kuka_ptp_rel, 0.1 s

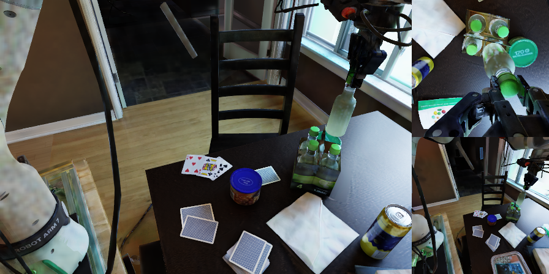R joints -3 35 -9 -72 3 107 29, 716 -117 327, -2 -3 -100, 63 77 -3, 26. Camera 149 -400 623, 38 66 -65, 85 -53 -3

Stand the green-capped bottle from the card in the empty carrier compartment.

PTP_REL {A1 0.12, A2 -0.18, A3 -0.10, A4 -0.32, A5 -0.02, A6 0.30, A7 0.05}
GRIP(8.6)
